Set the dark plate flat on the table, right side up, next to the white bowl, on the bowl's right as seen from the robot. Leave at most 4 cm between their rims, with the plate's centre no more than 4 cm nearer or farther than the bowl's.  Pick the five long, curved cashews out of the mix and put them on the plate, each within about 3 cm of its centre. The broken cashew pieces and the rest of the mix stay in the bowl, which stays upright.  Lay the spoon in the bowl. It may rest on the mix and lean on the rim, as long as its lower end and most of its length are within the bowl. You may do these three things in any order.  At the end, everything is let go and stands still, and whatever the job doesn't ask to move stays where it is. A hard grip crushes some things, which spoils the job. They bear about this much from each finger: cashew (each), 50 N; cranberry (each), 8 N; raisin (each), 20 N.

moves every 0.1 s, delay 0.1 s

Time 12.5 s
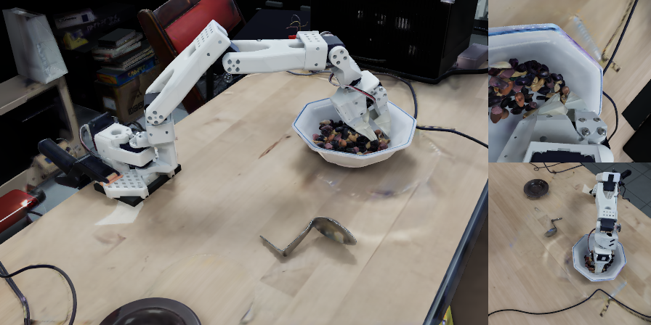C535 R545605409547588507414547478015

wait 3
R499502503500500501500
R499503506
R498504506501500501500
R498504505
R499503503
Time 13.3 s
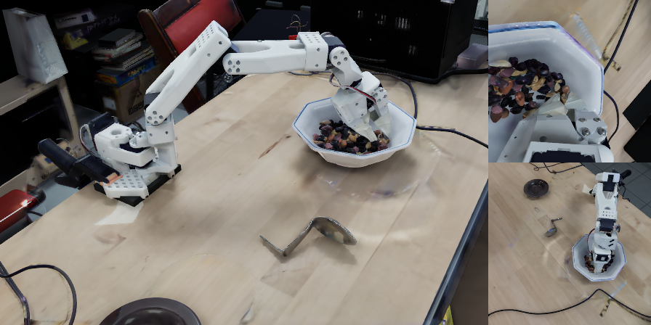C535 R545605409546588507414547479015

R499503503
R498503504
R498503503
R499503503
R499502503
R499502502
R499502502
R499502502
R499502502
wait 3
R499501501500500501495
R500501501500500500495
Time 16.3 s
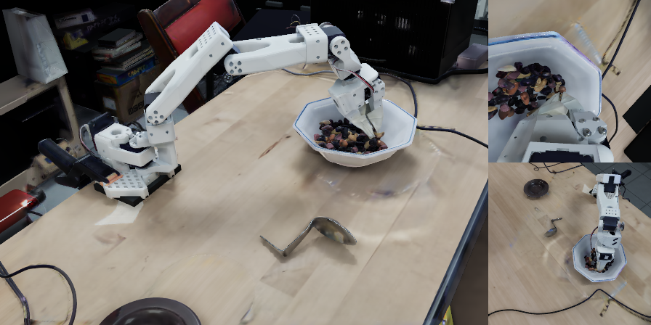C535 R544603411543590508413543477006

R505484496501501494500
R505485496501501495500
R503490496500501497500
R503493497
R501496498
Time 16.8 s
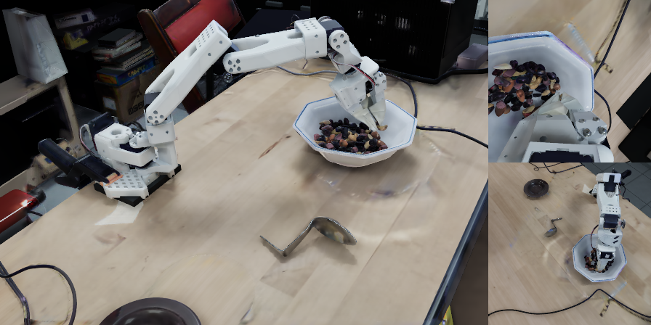C535 R545600411546588508414547478006

R501497498
R501498498
hold
hold
hold
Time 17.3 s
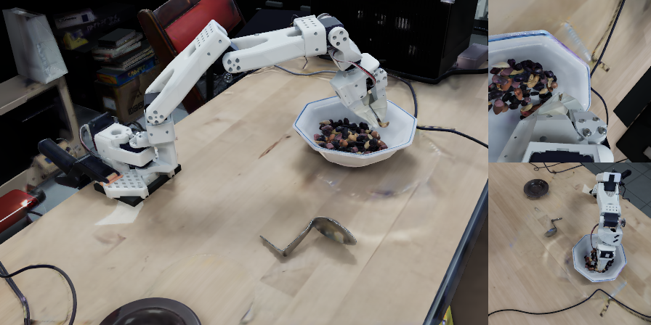C535 R545599410547588509415548478006

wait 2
R493487490501505501500
R486474479502510501500
R473480463503518502500
R462496454504523504500
R454505446504527505500
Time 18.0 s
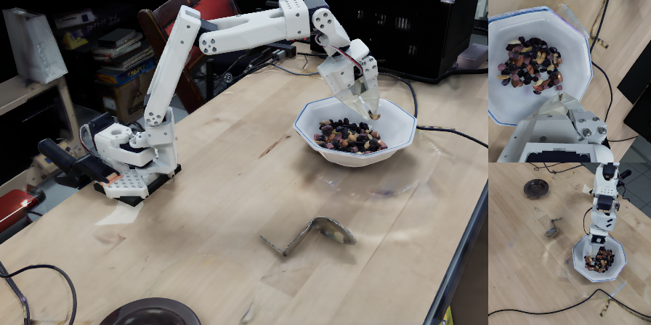C535 R538591400547588503412547493006

R450506443503529506500
R449508445502527507500
R451507448501526507500
R453506449501526506500
R454505449501526506500
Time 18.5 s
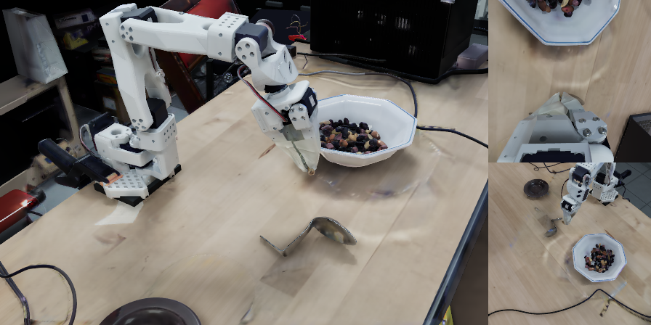C535 R514592371537592485417540540006

R454506449501526507500
R456505448502526506500
R456504448502526505500
R456503448503526504500
R457504449504526503500
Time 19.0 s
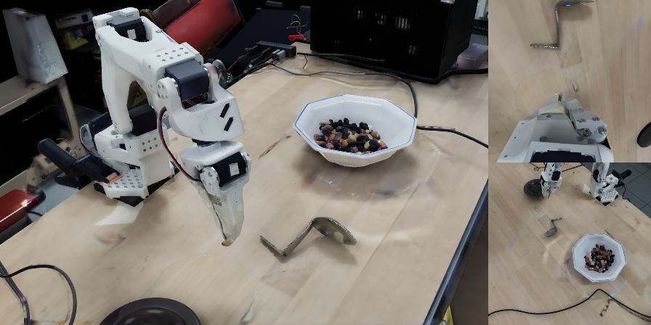C535 R491594343517595475443531577006

R458505450504526501500
R468515459502521500500
R477524467500515499500
R487527483501509500500
R493523493501505500500
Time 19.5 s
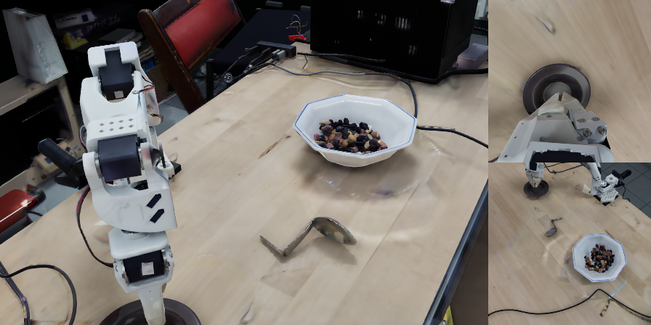C535 R474601323506597476473524593006

R498514499
R499508502
R500502500
R500502500
R500502500
R500502501
R500502500
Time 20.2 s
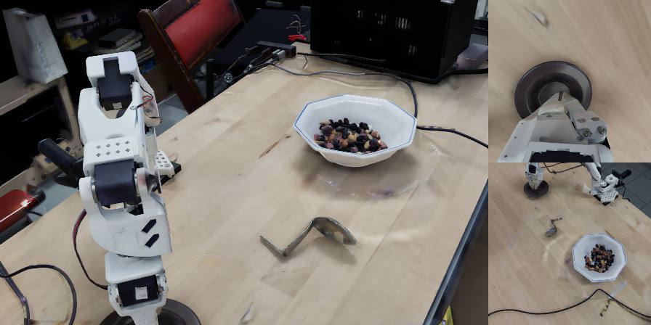C535 R473605322505597476476524594006

R500502501
hold
hold
hold
hold
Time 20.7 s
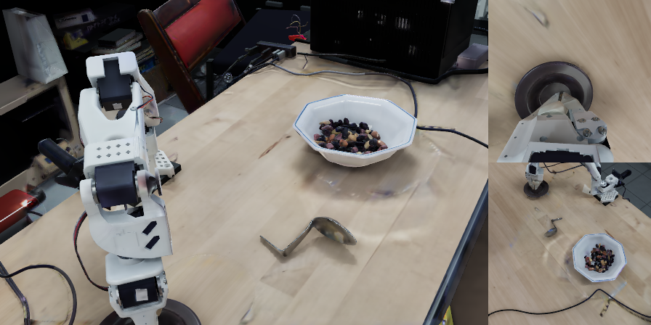C535 R472606322505597477476524594006

R500500500500500500514
R500500499499500500508
R500500500499500500505
hold
hold
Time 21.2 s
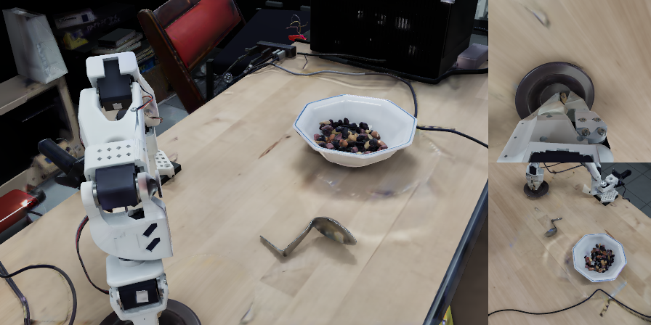C535 R472607322505597477476523594014

hold
R506483508500499499500
R513468517500498499500
R524473533500498497500
R532486545501498495500
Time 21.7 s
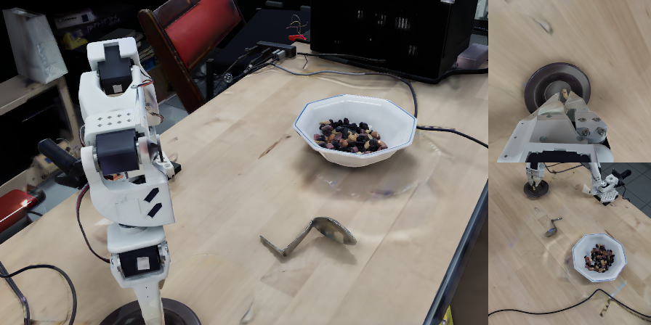C535 R475598327507597476478525594014

R535496554504498495500
R536498556505498494500
R534499558506498495500
R533499559507498495500
R534498558508498495500
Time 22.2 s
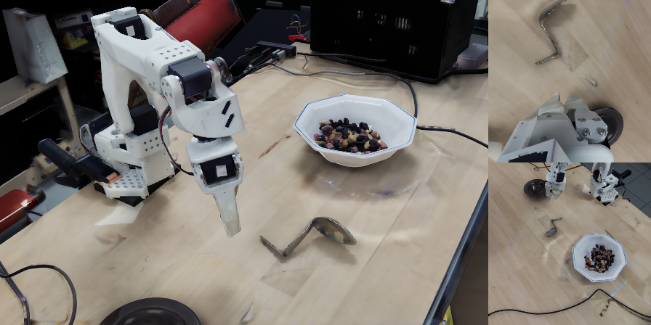C535 R493595354517597482480521596014

R536496557508498495500
R534497557508498497500
R533499557509497500500
R534499557508497501500
R535497557507498500500
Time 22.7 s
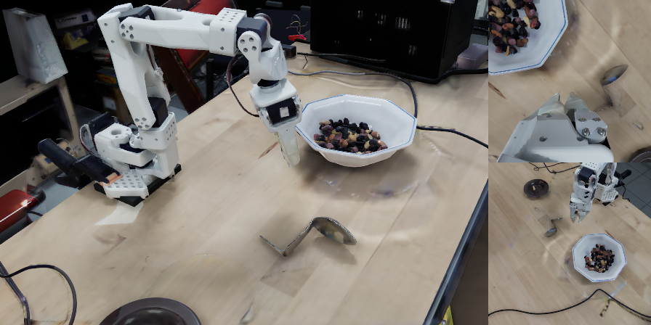C535 R514594386523597498481507598014

R533497556506499501500
R533498555505498501500
R527507546503498501500
R521516537502499501500
R513518523501499500500
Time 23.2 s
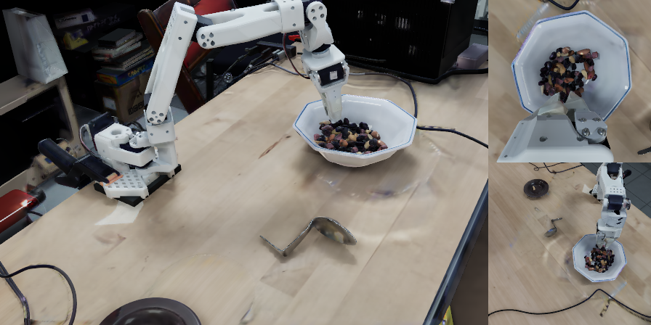C535 R528596408521598505481499598014

R509516513
R504508506
R501503504
R500499503
R500499503
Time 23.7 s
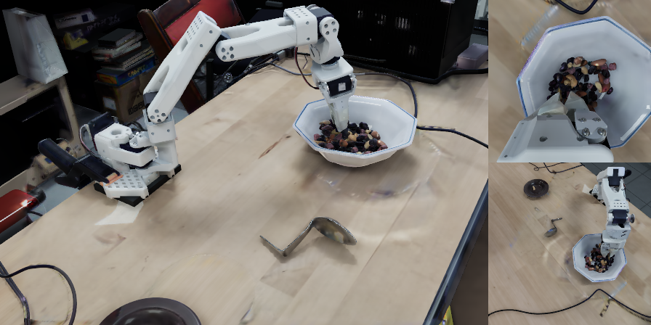C535 R530602412519598505481498598014

R500499503
R500499503
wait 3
R501504499
R501509496
R499510496
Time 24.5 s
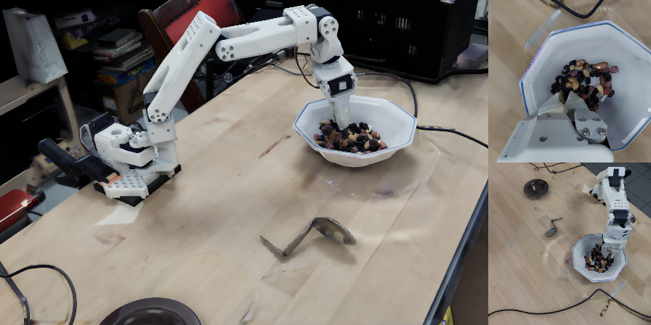C535 R531603413521598506480498598014

R498508497
R499506497
R499503497
R498503498499500502495
R498503498499500502495
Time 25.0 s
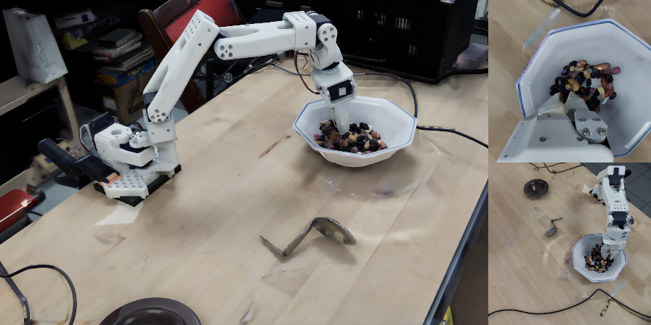C535 R531604413523597506480498598014

R498503498499500501495
R498503498499500501495
R499502498499500501495
hold
hold
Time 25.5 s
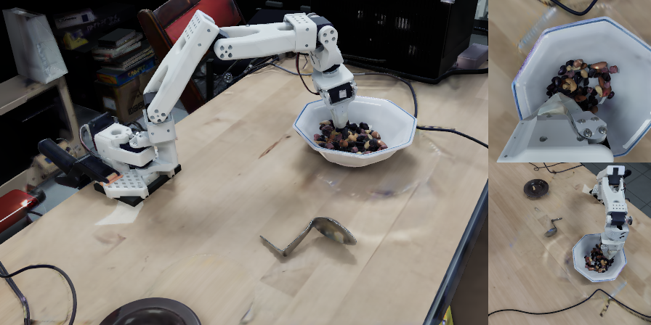C535 R531604412522597506482498598000

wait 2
R500499500
R500498500499499502500
R499493500
R500487500
R502484500
R502485500
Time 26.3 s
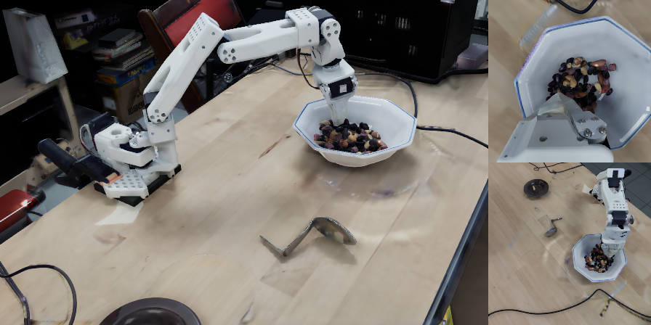C535 R531602412519598505481499598000

R501490500
R501495500
R501497500
R501497500
R501498500
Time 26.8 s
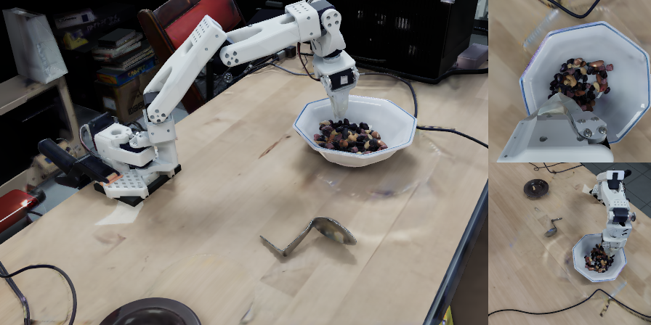C535 R531599412519598505481499598000

R500498500
R500498500
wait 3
R501504500501501499513
R501508500501502498513
R500506500501502499511
R500505500
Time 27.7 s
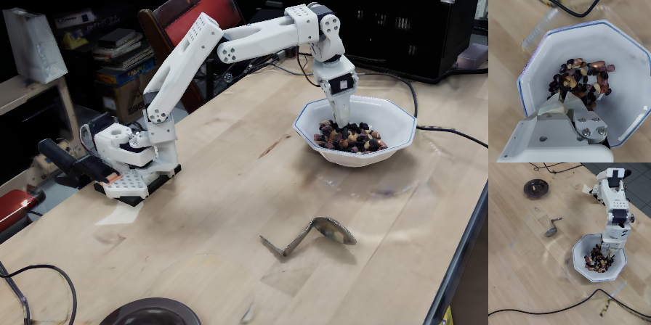C535 R531601412520598505481499598012

R501505500
R500507500
R500506500
R500506500
R501504500
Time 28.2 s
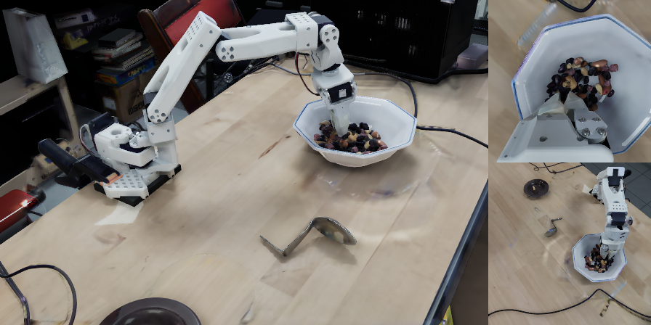C535 R531605412520598505481499598013

hold
hold
hold
R501501500
R500502500500499500500
hold
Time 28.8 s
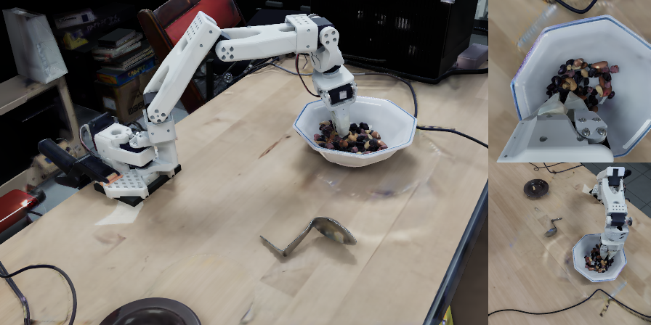C535 R531605412521598506481498598013

hold
R500501499500500500495
R500501499500499500495
R499501500500499500495
R500501500500500500495
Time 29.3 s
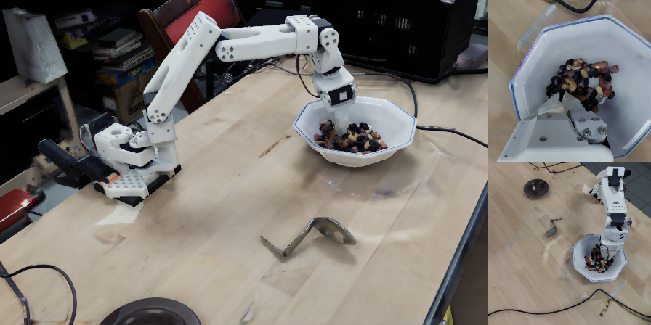C535 R531605412521598506481498598007

R500501500500500501495
hold
hold
hold
R500499500500500500506
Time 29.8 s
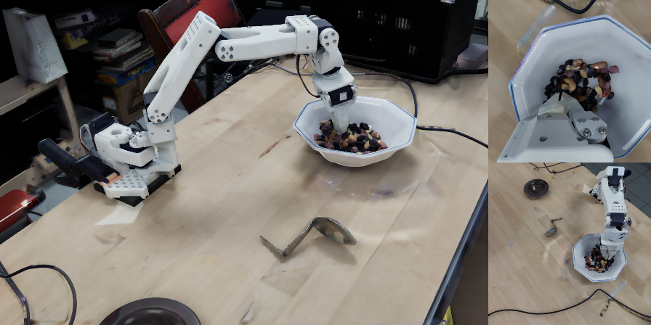C535 R531605412521598506481498598005

R500498501
R500491501
R500486501
R501485501500499500500
R500486501
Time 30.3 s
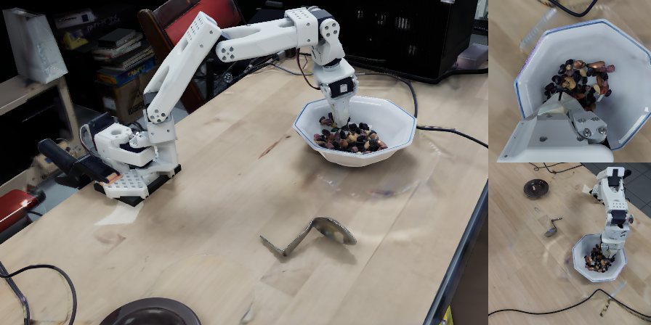C535 R531601412520598505481499598005

R500491501
R501496501
hold
hold
R502499501497483497500
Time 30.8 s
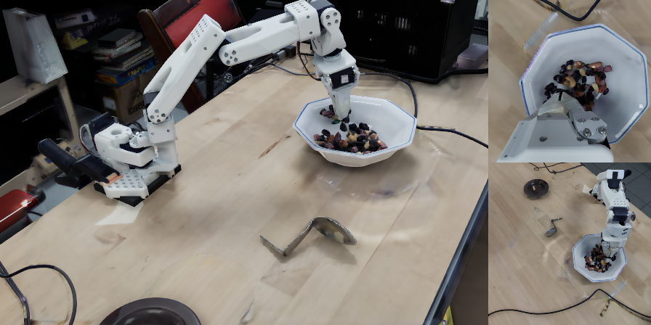C535 R531599412521598505481499598005

R505497502493466494500
R505498504491459492500
R505497506491457491500
R503499506490458491500
R503499505490459489500
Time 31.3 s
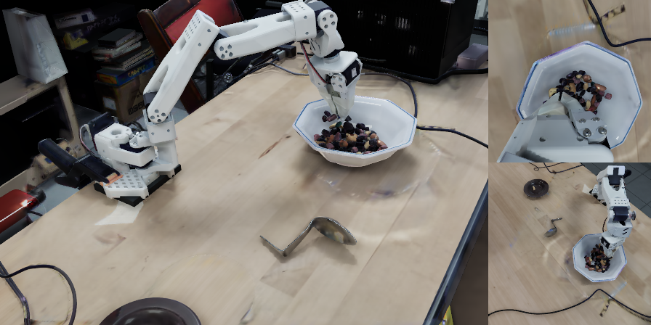C535 R533599413526596507426515565005

R502499504489460489500
R501499504487460488500
R500498505487461486500
R499499505486462486500
R499500505484462486500
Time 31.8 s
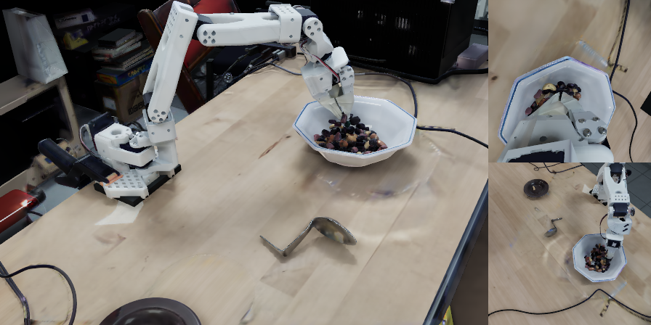C535 R534598416541591511409542493005

R498500504483463484500
R497500504483464483500
R497501504481466483500
R498500503485473486500
R497500502488481489500
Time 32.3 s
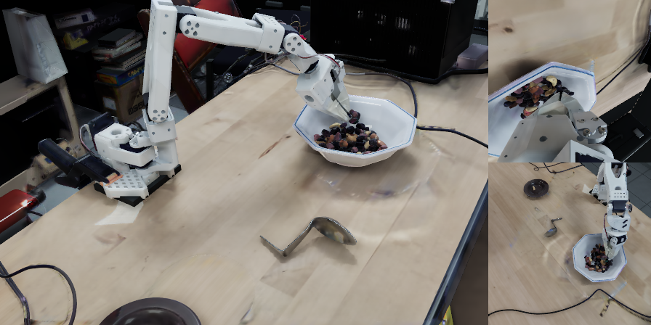C535 R533599418557581517454548425005

R499499501494490493500
R499500500498497498500
hold
hold
R500490492510516506500
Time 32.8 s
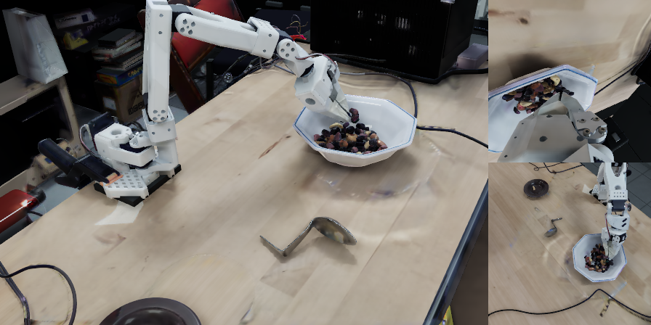C535 R533599418559579517463546419005

R500482484519534513500
R501484481522542515500
R500493480521543514500
R499498481520544514500
R499499481519545514500
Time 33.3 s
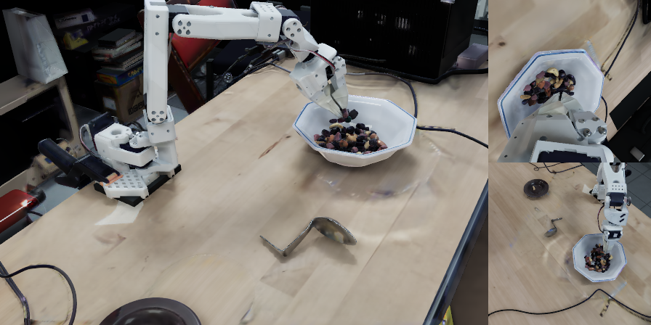C535 R532594411547588510414548483005

R500500481517545514500
R500500481516546513500
R499501481515547512500
R499501481513547511500
R499505481512547510500
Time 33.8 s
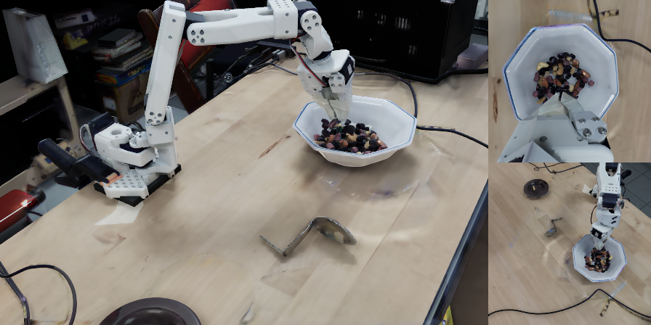C535 R531595403532595504422523559005

R499510481511548510500
R499516485507536508500
R500519490504523504500
R500512494502512502500
R499505496500504502500
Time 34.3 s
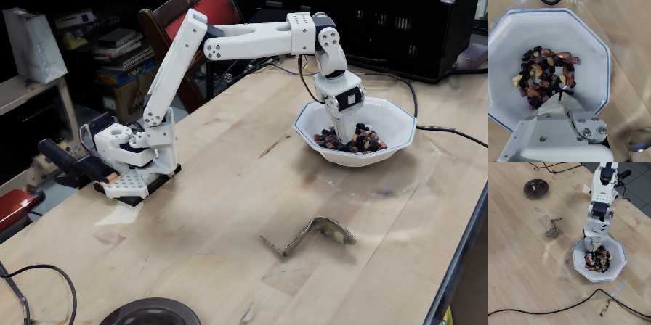C535 R531601398521598502469505595005

R500501497
R500501497
R499501497
R500501497
R500500497
hold
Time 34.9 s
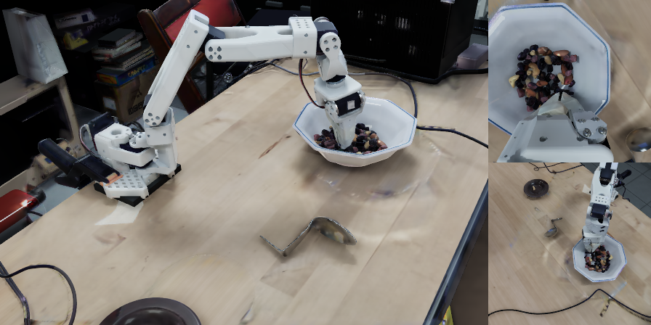C535 R530602397520598501470505595005

hold
hold
R500500500500501500514
R500500500500501500510
R500500500500500500507
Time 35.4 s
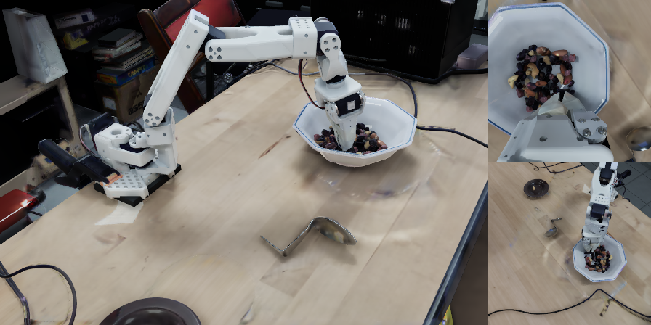C535 R530602397520598501471505596011

hold
hold
hold
R500490510503509499500
R499480520506518499500
R499484531509528499500
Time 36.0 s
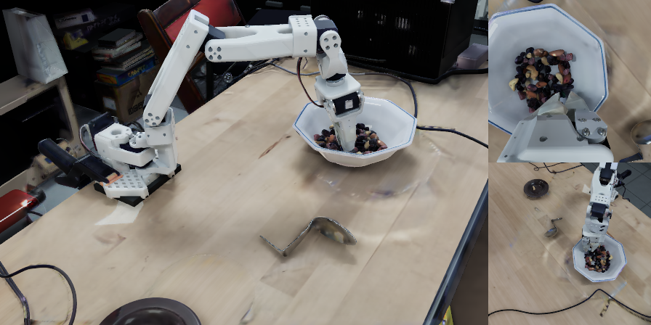C535 R530600398520598502483502599015

R499493536512537499500
R499503535512537500500
R500507534512534500500
R499514522507521501500
R499517512503508501500
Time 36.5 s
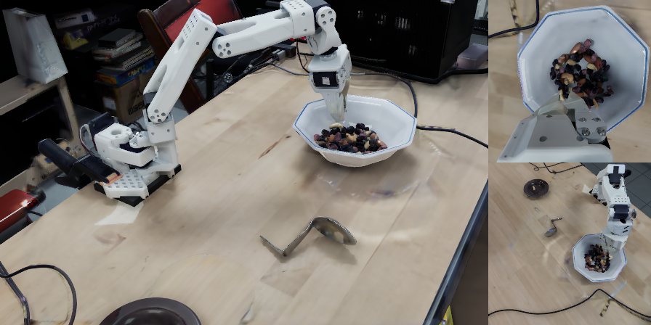C535 R530599413523597507545483588015

R497512505501503502500
R497505504
R499501503
R499501503
R499500503
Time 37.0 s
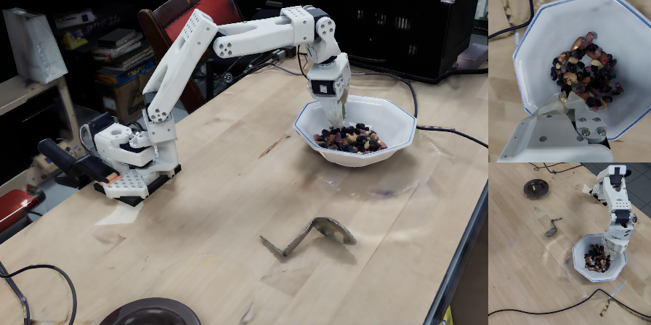C535 R530603415522597507550483585015

R500500503
R500500502
hold
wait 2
R501503501
R501506501500500498500
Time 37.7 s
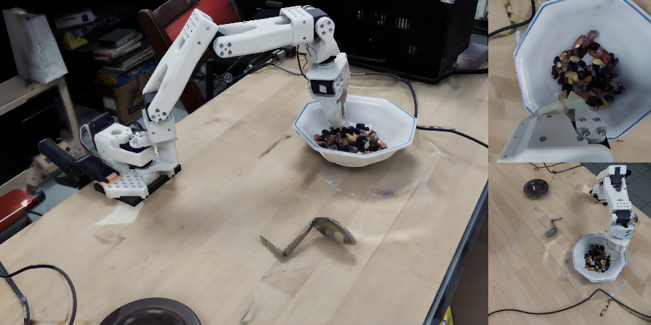C535 R530603415522597507550482585015

R501506500
R498507499
R499505500500500501500
R498507499
R499505499
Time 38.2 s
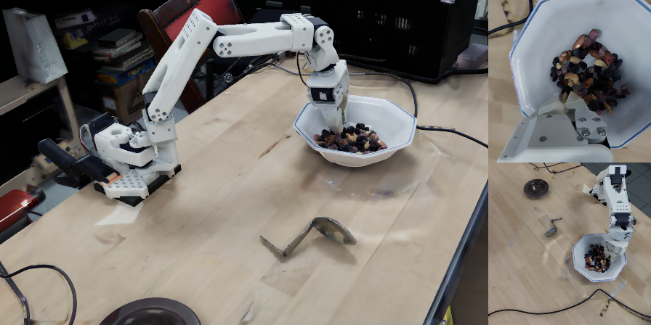C535 R530606415524597507549481585015

R499502500
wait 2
R500500498
R501499497500501499500
R501499497
R500500497
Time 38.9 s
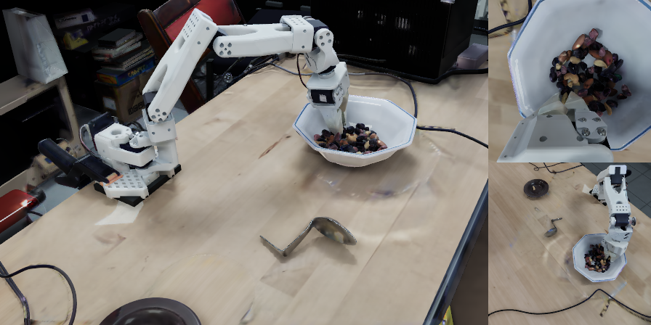C535 R530606415524597507549481585015

R499501498500501501495
R500501498500500501495
R500500498500500500495
R500499498500500500495
R500500499500500500495
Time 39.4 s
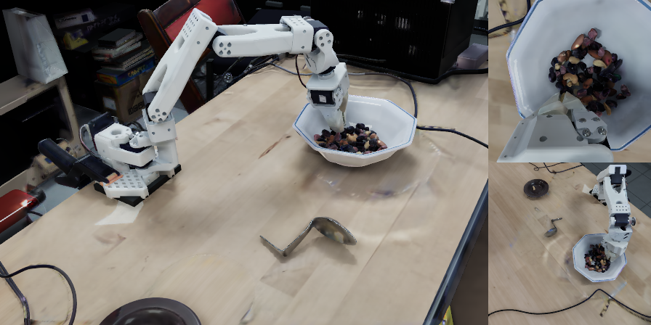C535 R530607415524597507550482585008

R500500499500500500495
R500500500500500500495
R500500500500500500495
R500499500500500501506
R500498500
R501490500
R500485500
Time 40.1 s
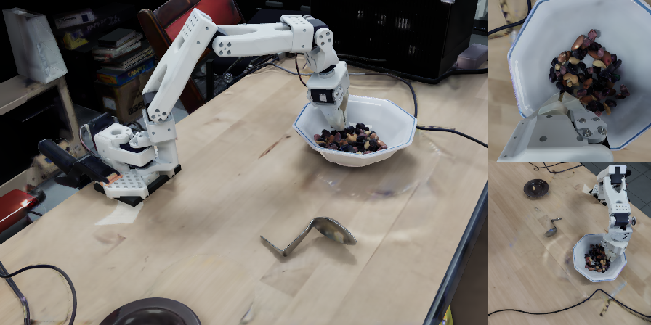C535 R530605415524597507550482585007

R501484501
R501485500
R501491500
R501498500
hold
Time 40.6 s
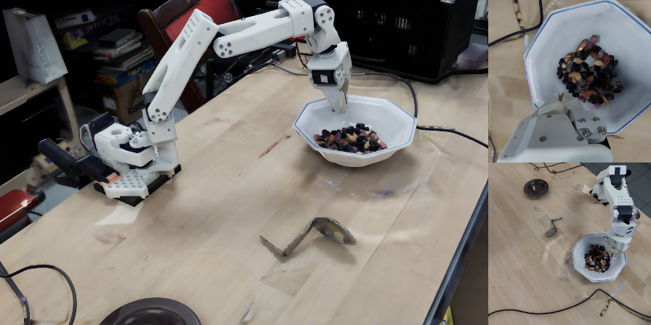C535 R530599415525597508549481585007

hold
hold
R493486491500505501500
R487471483501509500500
R477476466503519498500
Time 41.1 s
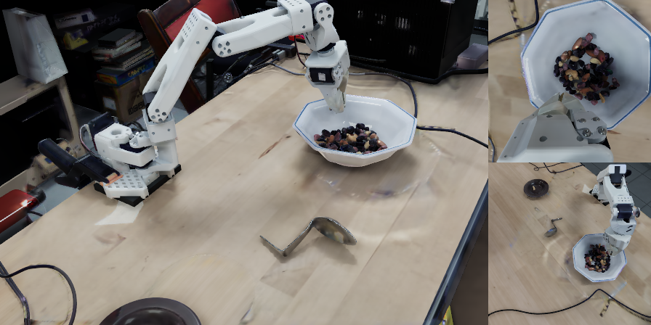C535 R529595413524597507552481583007

R467492452503527499500
R459502443503532501500
R454504439502535501500
R454506440501533501500
R457505444499531501500
